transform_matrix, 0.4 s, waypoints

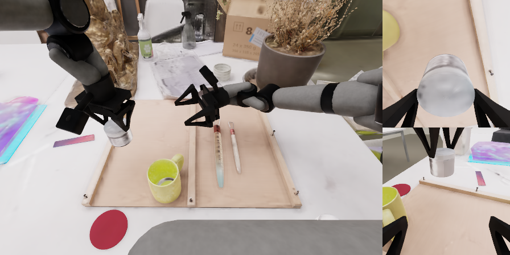R 476 90 142, -35 92 -16, 93 36 0, 89. L 398 256 171, 0 0 -100, 33 94 0, 60. Base. Camera 65 60 503, 69 1 -72, 1 -100 -1
right matrix: -0.056 0.935 -0.351 0.476 0.152 0.355 0.922 0.090 0.987 -0.002 -0.162 0.142; gripper: 0.089
left matrix: -0.943 0.332 -0.001 0.398 0.332 0.943 -0.001 0.256 0.001 -0.002 -1.000 0.171; gripper: 0.060
base: 0.000 0.000 0.000

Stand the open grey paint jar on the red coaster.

right matrix: -0.025 0.927 -0.375 0.473 0.083 0.376 0.923 0.114 0.996 -0.008 -0.086 0.135
left matrix: -0.903 0.429 -0.004 0.416 0.429 0.903 -0.002 0.225 0.003 -0.004 -1.000 0.167; gripper: 0.019
